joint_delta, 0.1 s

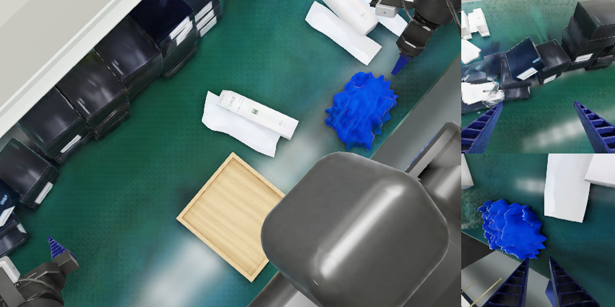R joints -6 -65 1 -54 -93 93 -135, 174 -486 56, -5 51 -86, 13 -85 -51, 31. L joints -2 29 23 -126 47 75 101, 430 321 215, 76 -21 -62, -26 -97 1, 103. Camera 142 83 1311, 13 -14 -98, -73 -68 0

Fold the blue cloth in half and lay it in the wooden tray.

R492503507516506502496501
